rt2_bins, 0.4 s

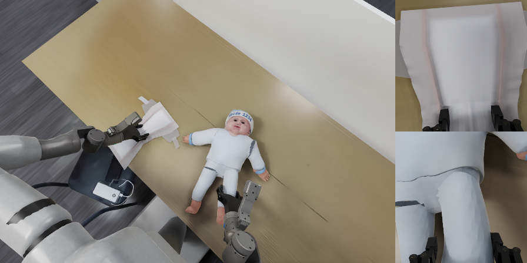R 325 -39 138, 47 34 -82, 34 -92 -19, 59. L 278 424 18, 63 -11 -77, -18 -98 -1, 47. Camera 246 53 937, 21 18 -96, 67 -74 0

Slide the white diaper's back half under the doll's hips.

0 128 135 131 127 128 119 188 123 123 128 127 127 134 145
